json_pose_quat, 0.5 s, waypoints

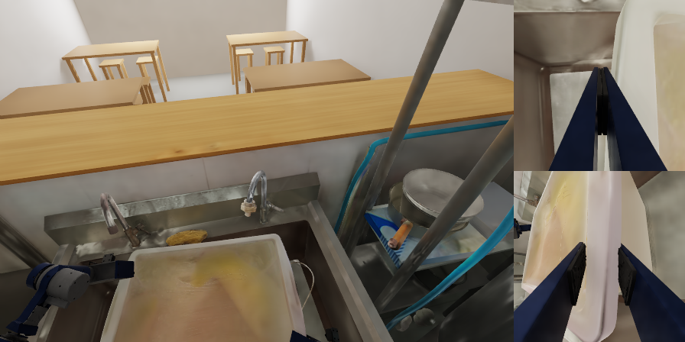R 316 -90 297, 49 67 -56, 10 -68 -72, 28. L 489 449 284, 47 -2 -88, 15 -98 10, 0. Base. Camera 114 -2 1032, 76 4 -65, 3 -100 -2
{"right": {"position": [0.316, -0.090, 0.297], "rotation": [0.394, -0.882, 0.057, -0.253], "gripper": 0.028}, "left": {"position": [0.489, 0.449, 0.284], "rotation": [0.032, 0.966, 0.084, 0.241], "gripper": 0.000}, "base": [0.000, 0.000, 0.000]}

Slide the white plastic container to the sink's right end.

{"right": {"position": [0.324, -0.114, 0.298], "rotation": [0.395, -0.882, 0.054, -0.252], "gripper": 0.015}, "left": {"position": [0.492, 0.426, 0.284], "rotation": [0.032, 0.966, 0.090, 0.242]}, "base": [0.000, 0.000, 0.007]}
